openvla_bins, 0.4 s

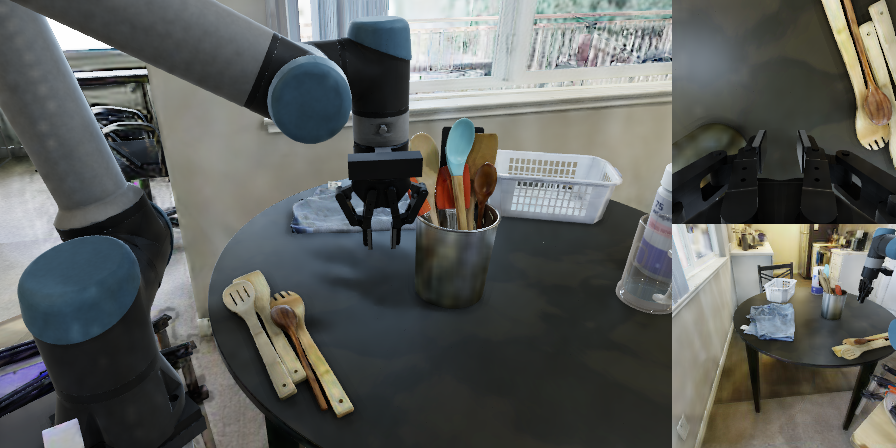R 69 19 692, 6 86 50, -100 4 4, 28. Camera 506, -3 -89 -45

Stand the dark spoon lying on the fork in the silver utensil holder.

61 161 143 40 93 95 84
